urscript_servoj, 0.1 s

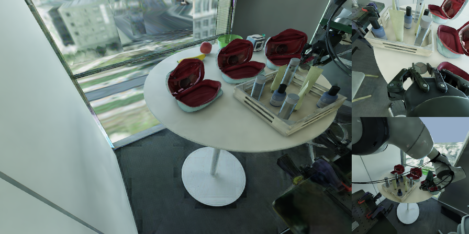R joints -38 58 -3 -67 33 92 29, 567 -295 58, -3 69 -72, 98 15 11, 45. Camera 146 562 500, 67 -26 -70, -43 -90 -8
servoj([-0.6668, 1.0089, -0.0442, -1.1759, 0.5720, 1.5996, 0.5054])
rq_move(125)

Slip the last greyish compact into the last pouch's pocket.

servoj([-0.5929, 0.8889, -0.0675, -1.2723, 0.4996, 1.7582, 0.3973])
rq_move(242)
